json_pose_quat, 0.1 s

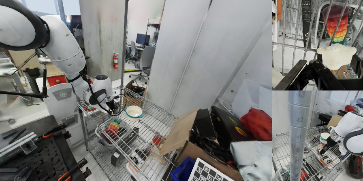R 662 135 16, 25 8 -97, -31 95 0, 51. Camera 318 -395 587, 65 58 -49, 71 -69 12
{"arm": {"position": [0.662, 0.135, 0.016], "rotation": [0.130, -0.158, 0.979, 0.022], "gripper": 0.051}}

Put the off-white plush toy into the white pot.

{"arm": {"position": [0.650, 0.111, 0.052], "rotation": [0.121, -0.162, 0.979, 0.021], "gripper": 0.011}}
